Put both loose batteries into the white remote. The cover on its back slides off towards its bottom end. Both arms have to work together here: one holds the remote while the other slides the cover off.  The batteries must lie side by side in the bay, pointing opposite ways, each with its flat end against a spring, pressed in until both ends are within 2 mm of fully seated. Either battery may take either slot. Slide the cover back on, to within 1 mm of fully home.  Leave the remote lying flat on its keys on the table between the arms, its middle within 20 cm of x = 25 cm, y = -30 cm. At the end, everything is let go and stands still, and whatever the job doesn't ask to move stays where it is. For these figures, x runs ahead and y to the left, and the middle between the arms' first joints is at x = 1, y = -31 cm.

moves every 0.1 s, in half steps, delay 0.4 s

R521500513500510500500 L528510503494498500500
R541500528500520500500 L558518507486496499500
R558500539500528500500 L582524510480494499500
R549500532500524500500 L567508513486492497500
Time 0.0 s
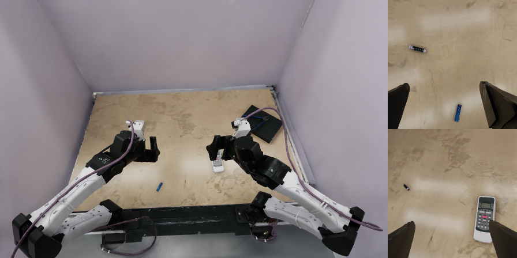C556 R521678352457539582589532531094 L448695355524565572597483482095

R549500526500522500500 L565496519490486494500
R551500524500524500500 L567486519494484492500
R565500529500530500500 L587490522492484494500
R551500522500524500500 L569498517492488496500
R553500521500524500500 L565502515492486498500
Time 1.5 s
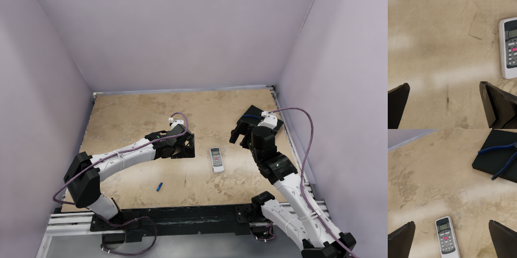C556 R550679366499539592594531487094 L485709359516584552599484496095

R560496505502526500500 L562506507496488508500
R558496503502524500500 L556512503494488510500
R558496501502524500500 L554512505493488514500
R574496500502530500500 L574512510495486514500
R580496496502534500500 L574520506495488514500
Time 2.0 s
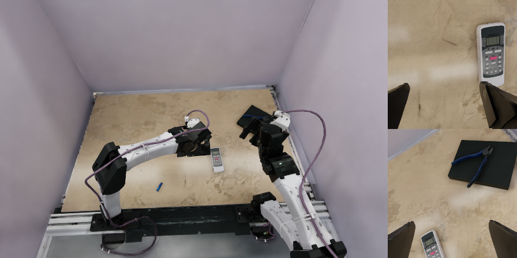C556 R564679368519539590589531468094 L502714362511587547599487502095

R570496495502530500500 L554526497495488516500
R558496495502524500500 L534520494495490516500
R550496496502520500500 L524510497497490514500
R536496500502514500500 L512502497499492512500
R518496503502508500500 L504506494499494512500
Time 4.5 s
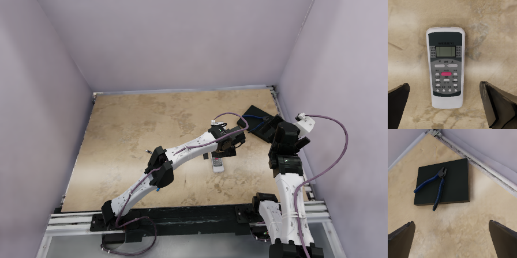C556 R584679366544539581576532444094 L524725364495591542599500513095

hold
L502516500
L502530500
L502532500
L502532500
L508520504
L508520502502502494500
L504518502
L504516500
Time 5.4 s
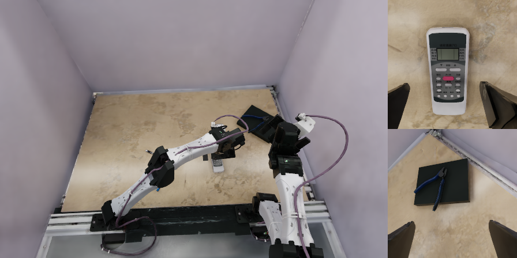C556 R584679366544539581576532444094 L524729364493591541599502513095

L508502504502502494500
L510498504502502492500
L506502502502502494500
hold
hold
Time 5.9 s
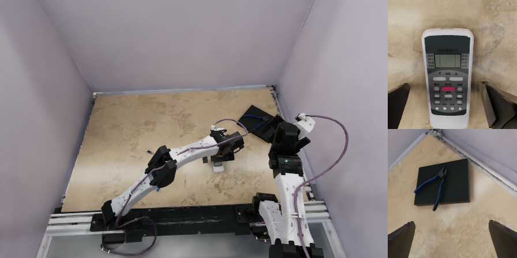C556 R584678366544539581576532444094 L524735364492591541599503513095

L496498498
L494498496
L494498496
L494498496
L494498498
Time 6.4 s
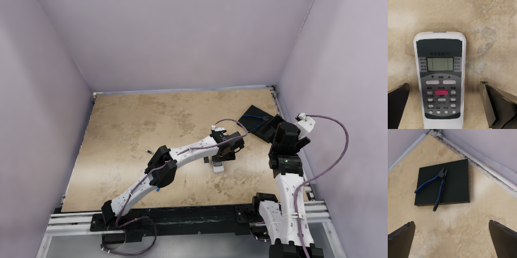C556 R584678366544539581576532444094 L525736365495590542599500513095

L496498498
L496498498
L498498498
hold
hold
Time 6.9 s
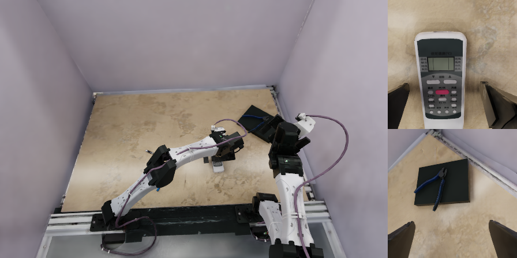C556 R584678366544539581576532444094 L525736364495590543599499512095

hold
L500498498498500500460
L500498500500500500460
L502498500500500498460
L502498500500500498460
L502498500500500498460
L500498500500500500460
L500498500500500500460
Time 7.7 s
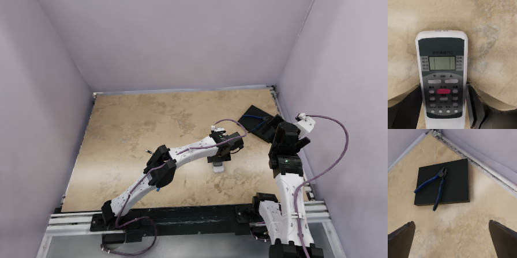C556 R584678366544539581576532444094 L525736364495590542599500512055

R482504497490488508500 L494474498500502498490
R462508494479476513500 L490450498500504498490
R446512493469466521500 L472430495504514496490
R434526491461460524500 L462412496508522490490
R429540487455458526500 L448404496515532485490
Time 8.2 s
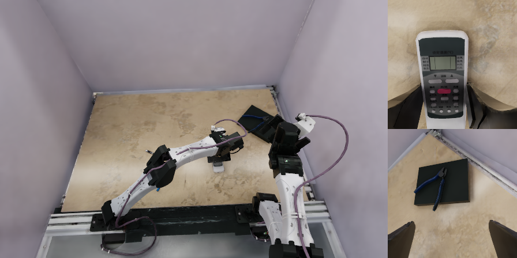C556 R584678366543539581576532444094 L525736364495591542599500512054

R427546480453456528500 L456398506521540475490
R443538481465466522500 L483422519521530475490
R441532479465466522500 L489434521525534475490
R437530479465466524500 L489446519527540475490
R431526479461464530500 L470456503527546479490
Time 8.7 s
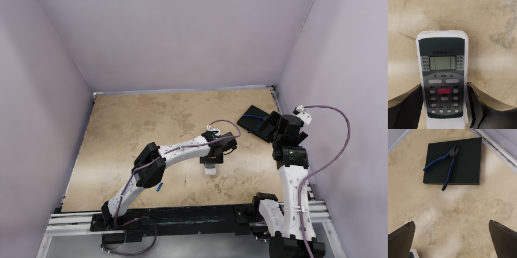C556 R576677366525555580581533452094 L514728358497591541600503501054

R427524478458462532500 L470436505531550477490
R423530472454462536500 L487422513539550472490
R419530468454462538500 L497426512541550472490
R420526464454464538500 L500438508543550476490
R418520462456466540500 L504444506543548478490
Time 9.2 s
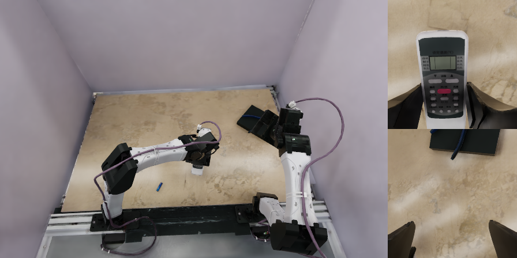C556 R567680364502573568584535459094 L500719354515587546597497475054

R416516462454466540500 L508446506545546478490
R414518462452468542500 L512444507547544478490
R414516460452470544500 L518442505551544476490
R414512458452472546500 L522442503553542477490
R416508456452476546500 L526444499555540477490
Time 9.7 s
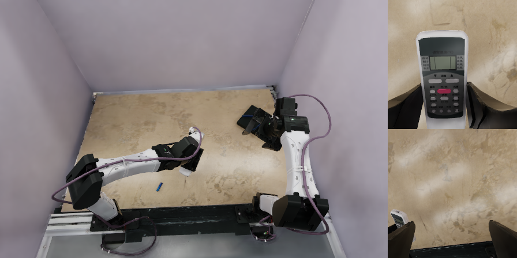C556 R557684362480586548583541463094 L493712351535577553586496449054

R416504456450478546500 L530442497555538477490
R416502458450480546500 L534440494557538477490
R416500458448484548500 L536436492559536477490
R418496458446486547500 L534434492561534477490
R418494458444490547500 L535432490561532477490
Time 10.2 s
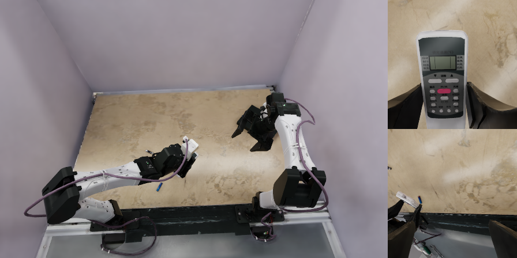C556 R545688359457588520579548462094 L488710347552563558571506430054

R418490460442494547500 L533430490563530477490
R418488460442496547500 L531428489565528475490
R418486462440500545500 L530430497551520476490
R418486460436504545500 L530432505535512476490
R422488460434506541500 L531430512523504477490
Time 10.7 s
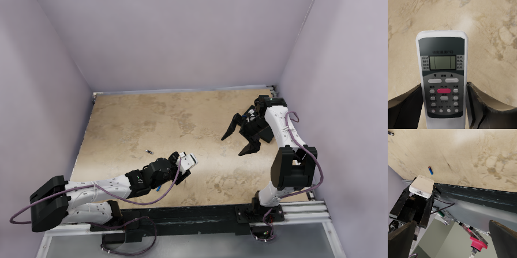C556 R534691356438579493572553455094 L487709343566545560555525420054

R432486461436508537500 L528438509517502477490
R442484467442508533500 L524450507513502481490
R457480472455508526500 L524454505509502482490
R463482476457510522500 L522460505507502484490
R467482476459508520500 L518468503505500486490
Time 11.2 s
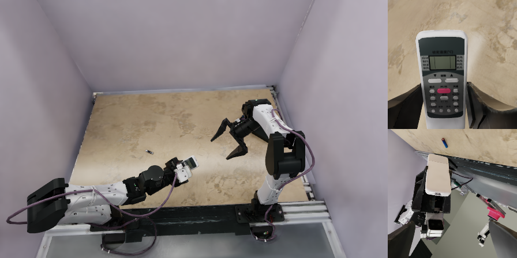C556 R521692353425561474563553443094 L488706341573531560548540421054

R467486476459508518500 L514472505505500488490
R467490478459508518500 L512480505502500492490
R469490478459508518500 L508488504
R469490480461508518500 L504492504
R475490485467508514500 L502494504
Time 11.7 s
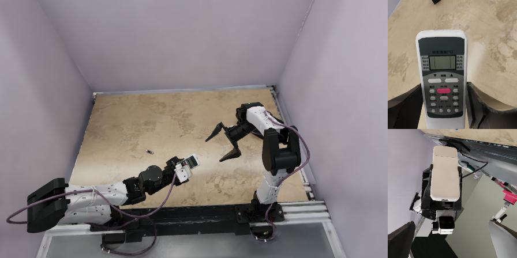C556 R515692351419547467556550434094 L490702341576524560549540422054

R481488485471506513500
R487488487475506511500
R489488487478506509500 L498504502
R489490487478504509500 L498504500
R489490485478504507500 L498504500
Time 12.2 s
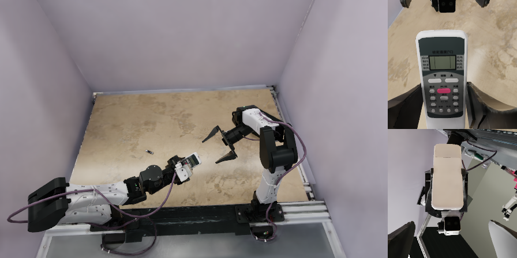C556 R512692350416540464553546428094 L491700342576522561550540423054

R491490488480504507500 L498504500
R494490490484504505500 L498504500
R498490496488502503500
R500494498494502502500
hold
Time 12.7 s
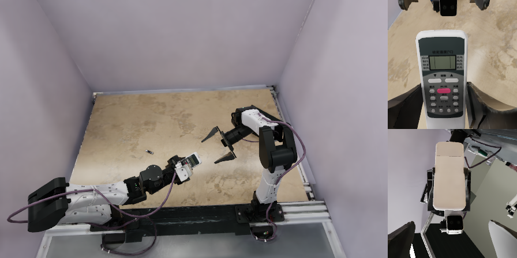C556 R510692349415536463551543425094 L491700342576522561550540423054

hold
hold
hold
hold
hold
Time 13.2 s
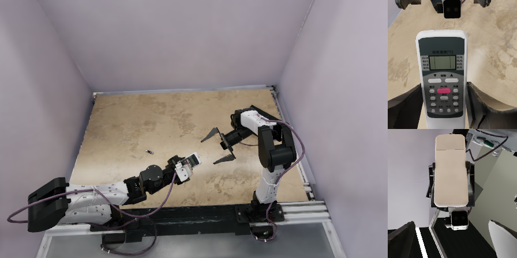C556 R510690349413532462549540422094 L491700342576522561550540423054

R479506489
R461510480502498500500
R459508480
R455502486508498502500
R460500498510502504500
R462504498510504504500
R468502500510502504500
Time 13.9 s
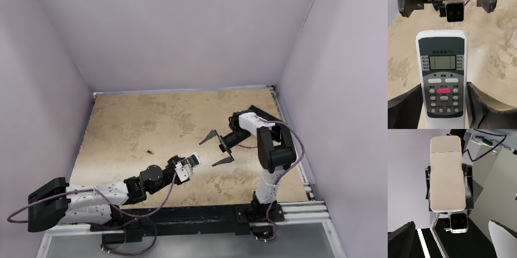C556 R506692345415533459552536422094 L491700342576523561550540423054

R474500505510504506500
R476496509510504506500
R478498505510502506500
R476496503510502506500
R476494503510502506500
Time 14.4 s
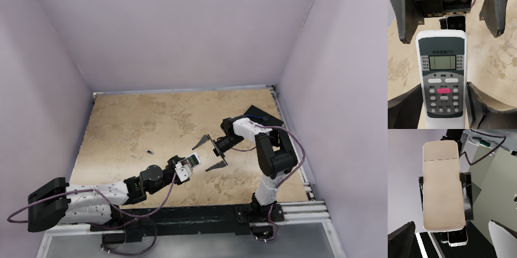C556 R501694342415534459552536423094 L491700342576523561550539423054

R478496501510502506500
R484492503510502506500
R488490507510502508500
R492488508510500508500
R494488508510500508500
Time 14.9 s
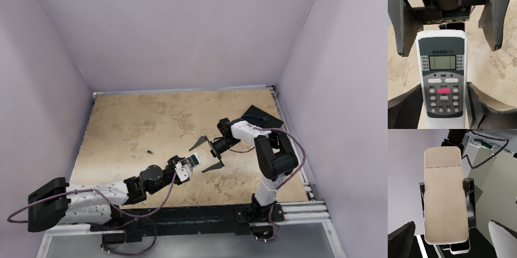C556 R498696341415534459552535422094 L491700342576523561550539423054

R494488506510500506500
R494490506510500506500
R494490506510500506500
R496492504508500504500
R498494502
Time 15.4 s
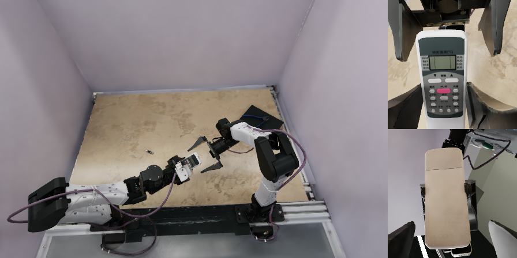C556 R497696341415534460551536422094 L491700342576523561550539423054

hold
hold
hold
hold
R500500500498500500460
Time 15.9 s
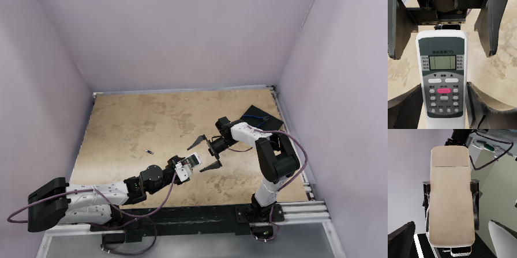C556 R496695342414533461550540423094 L491700342576523561550539423054

R500500500498500500460
R500500500498500500460
R500500500498500500460
R500500500498500500460
R500500500498500500460
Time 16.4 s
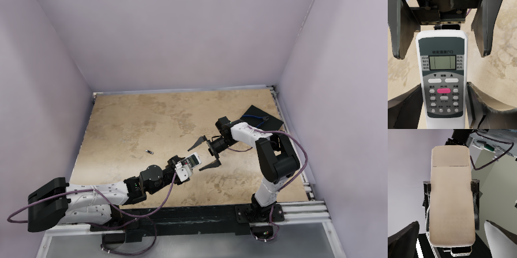C556 R496694342414533462550541423056 L491700342576523561550539423054

R500500500500500500460
L500500500500500500533
L500500500500500500533
L500500500500500500531
hold
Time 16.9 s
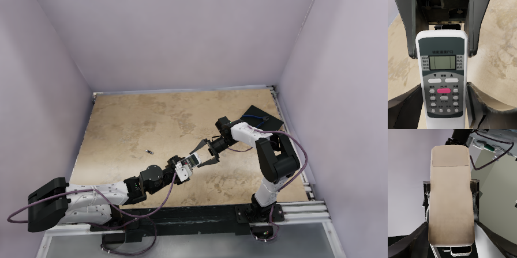C556 R496694342414533462550540423054 L491700342576523561550540423054

hold
hold
hold
L483494487
L465490474
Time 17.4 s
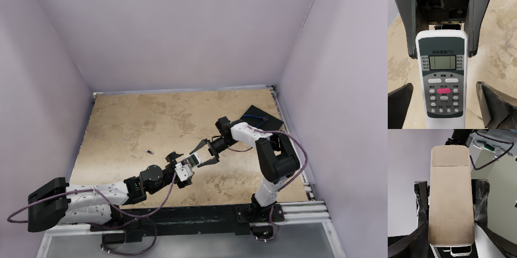C556 R496694342414533462550540423054 L491700342576523561550540423086

L448488461
L438504449498500506500
R504504496514492495490 L450538460493500514500
R508510494529486489490 L467560476491498522500
R512512493543480486490 L468564494475492525496
R516518493551476482490 L464558498459490524500
R521522489555474481490 L458542502449484520492
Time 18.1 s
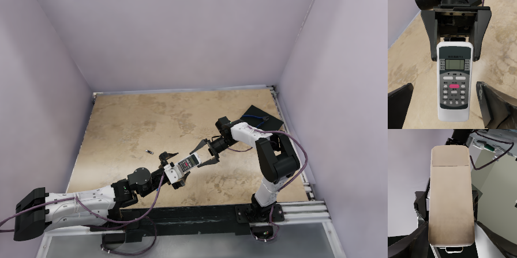C556 R496694342414533462550541423054 L486689337578512561553538424086

R523522487557474479490 L458518506445480511494
R523520485559474479490 L462518504441480509492
R523516487561474481490 L462534500437480513495
R522516491563474481490 L464544498437480515492
R522518497563474481490 L466544496437478513495
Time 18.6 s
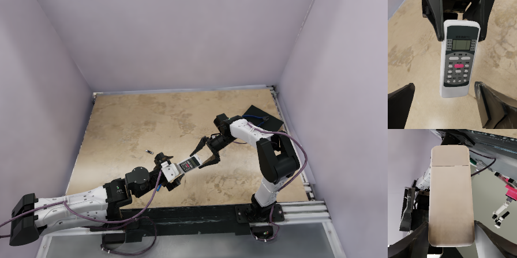C556 R497696340421547461561553441054 L480691337573526563557528423078

R522520499565476481490 L470548497437478513492
R522520503565476483490 L470546499437474511495
R522520505565478483490 L474542499439472509492
R520524507567478485490 L476536497442470507495
R518532509567480485490 L480536497444470505492
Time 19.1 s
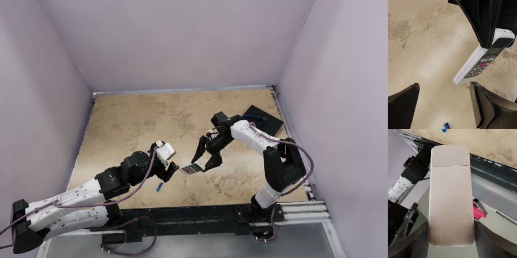C556 R500698336431564467572562469054 L475690341563546562569505427068

R517536511567480485490 L480538497444468505495
R515538517567482487490 L482542497446466505492
R511536523569482487490 L484540497446464505495
R509538526571484489490 L486540495448462505492
R505536528573486489490 L486540495450460506495
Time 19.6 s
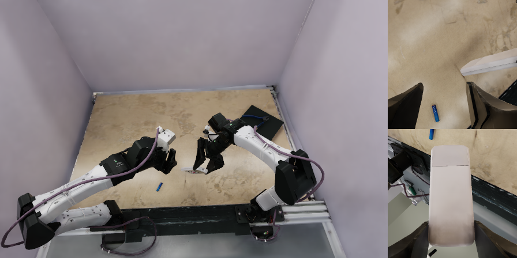C556 R502699333438576479578563498054 L473693344552564557580487441058

R502536532574488492490 L488542495450458508492
R498534538574490494490 L488544495450458508495
R492534544576492496490 L490544496452456508492
R488532547576494498490 L488544493452456508495
R482532551578496500490 L490544492453454510492
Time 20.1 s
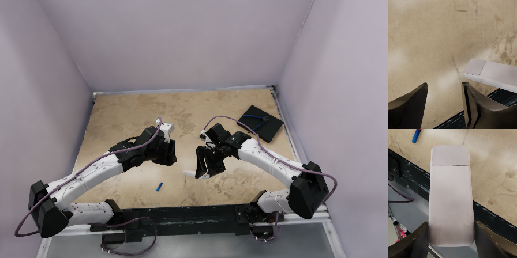C556 R504705328444583498578554531054 L472697348539579548591474469046

R477530555578498502490 L490546494453454510495
R469530561580500504490 L492548492455452512492
R463528564580502506490 L490550492455450512495
R455526568582506510490 L492550490457450512492
R449524572582510512490 L492550490457450514495
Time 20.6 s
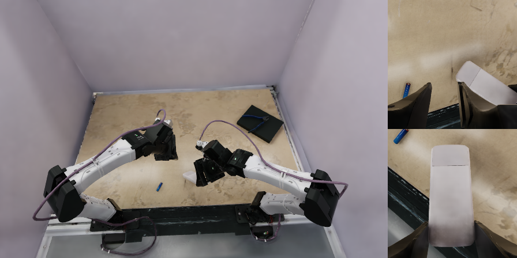C556 R504713326445582517575539553054 L474702350528588538596471497036

R444528575577512514490 L493552488457448514492
R442528575573514518490 L493552488457448516495
R448522574561516519490 L493554486459448516492
R461520564551516518490 L491554486461450516495
R473502553537516518490 L487542481467462514500
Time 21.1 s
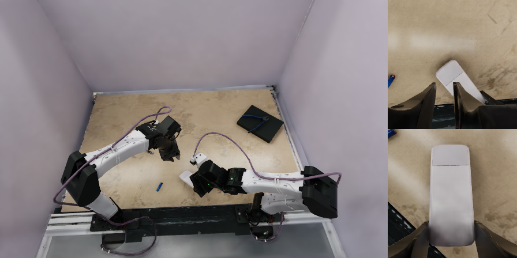C556 R499728327444572540569514571054 L477711354515596524592477532024

R484498545529516515490 L485542479469468515495
R496506534520514509490 L483540479473472515500
R503514528516512505490 L483538479475474515500
R511514523512512501490 L481540479477480513500
R517514519510510496490 L481534479481486511500
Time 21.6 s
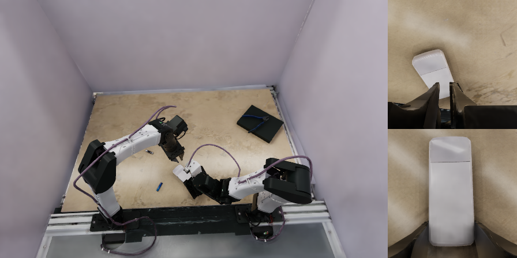C556 R492735333440559554569503572054 L479718355508599513582486556016

R521514515508510494490 L481532479484492509500
R523516515506510492490 L479532479483494511500
R523516515506510492490 L477536477483494511500
R523516515506510492490 L477538477483494511500
R521514515506510492490 L477534477485496511500
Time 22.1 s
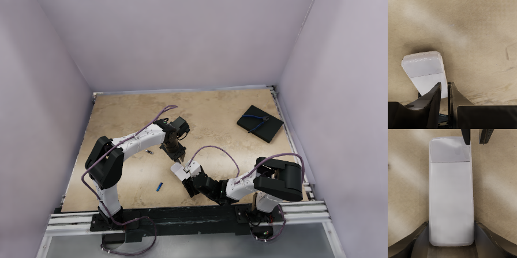C556 R489735335437552558570504572054 L480723356505600507575492566012

R521516513506510490490 L475530475485496511500
R523516513506510490490 L473528473485498511500
R521514513504508490490 L471526471485498511500
R521514511502506492490 L469526468483500511500
R522514509502506490490 L469526468483500513500
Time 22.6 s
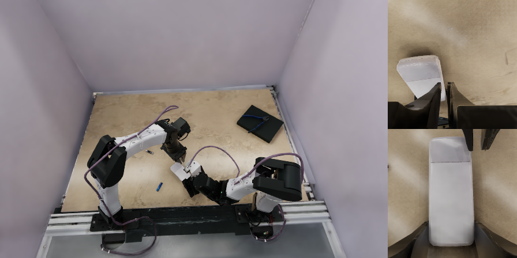C556 R489734335437551559570504571054 L481725357505600507573492568012

R522514507502504490490 L471524471485500511500
R518514505500504490490 L479518477488500509500
R518514505500504492490 L485508481492500506500
R514512501498502492490 L492500492
R512512499498500494490 L496498496
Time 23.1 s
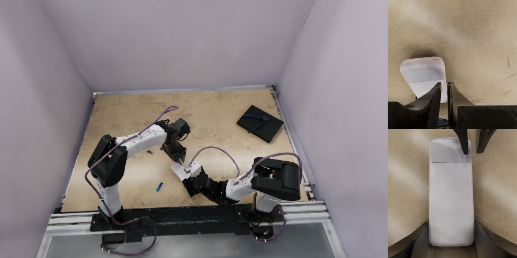C556 R490735336439550561572503570054 L480727356503600504573495568012

R510512496498500494490
R508512496498500494490
R508512496498500494490
R508512498
R510516498487500483490
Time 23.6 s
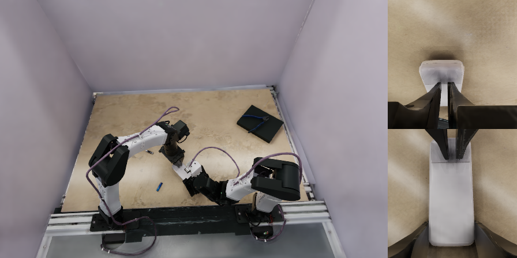C556 R490735337440550562572501569054 L478728353500600500573500568012

R510518498477500473490
R508518496477500473490
R510518492481498479490
R513518487487496485490
R511516486488496489490
R511516486490496490490
R511516486490496490490
R511514486490494492490
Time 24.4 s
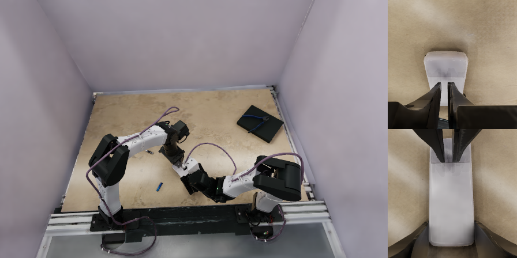C556 R490735338445557561574499568054 L478729353500600500573500568012

R511516486490494492490
R511516486490494490490
R511514486490494490490
R511514486490494490490
R511514486492494490490
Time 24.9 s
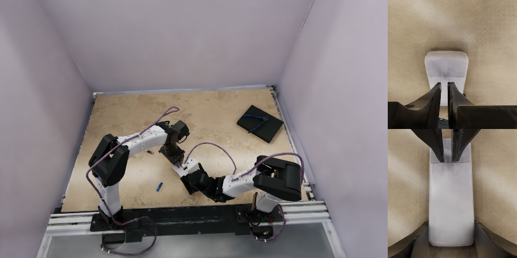C556 R490735338445558560574500567054 L478729353500600500573500568012

R511514486492496492490
R511514486492496492490
R509514488492496492490
R509514488492496492490 L500506506502502500500
R509514488492496492490 L498514508
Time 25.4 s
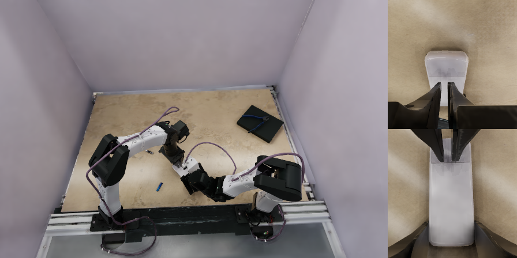C556 R490735338445559560574500567054 L478729353500600500573500568012

R509514488492496492490 L495520512502504500500
R509514488492496492490 L493526512500506502500
R509514486492496492490 L484540505498506510500
R509514488492496492490 L476558497493506518500
R509514488492496492490 L465574486491504524500
R509514488492496492490 L457584484489504529500
R509514488492494492490 L452564504497502528500
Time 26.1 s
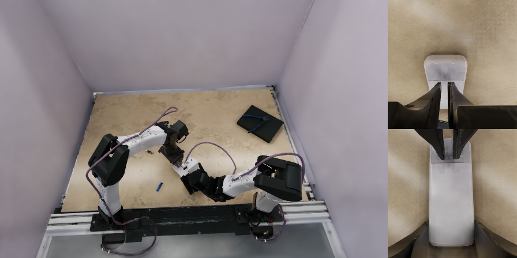C556 R490735338446559560574500567054 L477729354501600501573498568012

R509514488494494492490 L439564519502500532500
R509514488494496492490 L435562525502500532500
R511514488494496492490 L433562529502500532500
R509514488494494492490 L431562529500500532500
R509514488494496492490 L428562531500498532500
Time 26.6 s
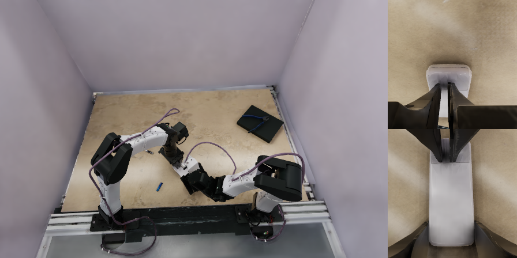C556 R490735338446559560574500567054 L476733354498600500574501567012

R509514488494496492490 L447546527503500524500
R509514488494494492490 L459532528503498518500
R511514488494496492490 L473518523503498512500
R509514488494496492490 L487504517502500506500
R509514488494496492490 L497482514502500502500
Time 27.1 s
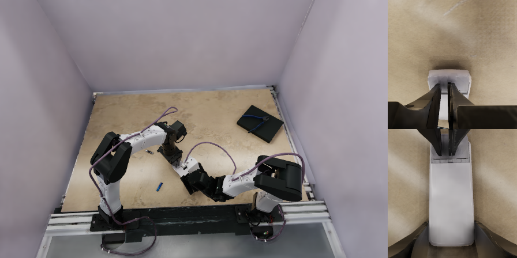C556 R490735338446559560574500567054 L474733356499600499575501567012

R511514488494496492490 L505458512504500498500
R511514488494496492490 L505448512
R511514488494496492490 L506440510
R511514488494496492490 L504452508502502500523
R511514488494496492490 L500472508500502500523
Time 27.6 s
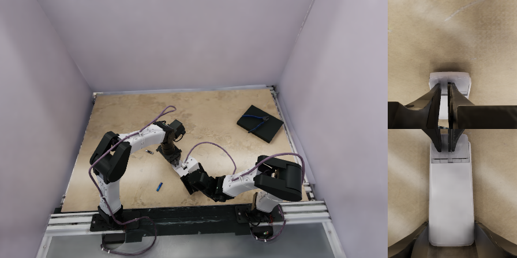C556 R490735338446559560574500567054 L473733356500600499574501567012

R511514488494496492490 L494492508500502502540
R509514488494496492490 L491504512500502502530
R509514488494496492490 L489512516500502502523
R511514488494496492490 L489520517500502502506
R511514488494496492490 L491520516
